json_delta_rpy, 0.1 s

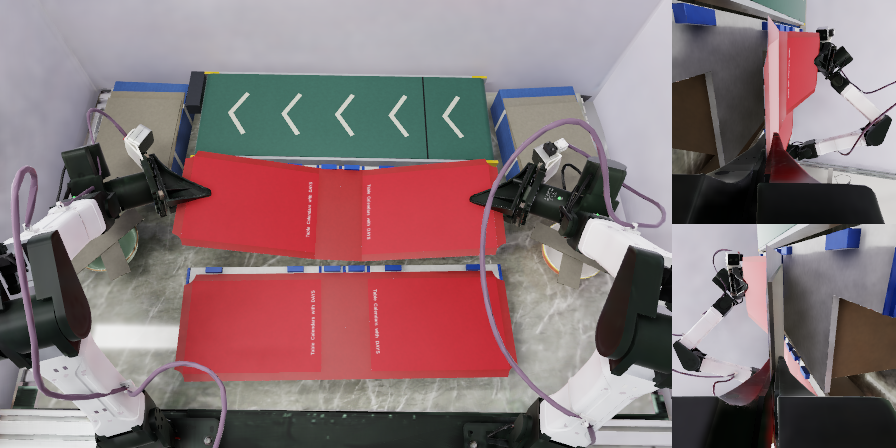R 408 -247 139, 48 85 -21, 0 -24 -97, 2. L 414 254 140, 44 -87 -20, 0 -23 97, 2. Camera 6 6 914, 41 1 -91, 2 -100 0

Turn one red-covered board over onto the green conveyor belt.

{"right": {"position": {"x": 1.7, "y": 0.0, "z": 9.3}, "rotation": {"roll": -1.8, "pitch": -2.3, "yaw": 0.5}, "grip": 0.00}, "left": {"position": {"x": -0.1, "y": -1.1, "z": 9.1}, "rotation": {"roll": 0.9, "pitch": -2.2, "yaw": -0.5}, "grip": 0.00}}
